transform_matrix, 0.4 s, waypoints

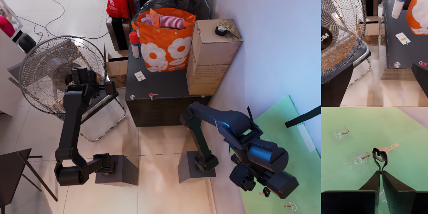R -117 -365 363, -55 -59 -59, 61 20 -77, 3. L 353 255 272, 73 0 -68, 1 -100 1, 86. Camera -123 -31 911, 47 -1 -88, -5 -100 -1
right matrix: -0.571 0.607 -0.553 -0.117 0.784 0.203 -0.586 -0.365 -0.244 -0.768 -0.592 0.363; gripper: 0.003
left matrix: 0.681 0.014 0.732 0.353 0.015 -1.000 0.005 0.255 0.732 0.008 -0.681 0.272; gripper: 0.086

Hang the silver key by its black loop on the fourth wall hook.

right matrix: -0.428 0.704 -0.567 -0.190 0.841 0.081 -0.535 -0.374 -0.330 -0.706 -0.627 0.373; gripper: 0.000
left matrix: 0.680 0.014 0.733 0.353 0.015 -1.000 0.005 0.255 0.733 0.008 -0.680 0.272
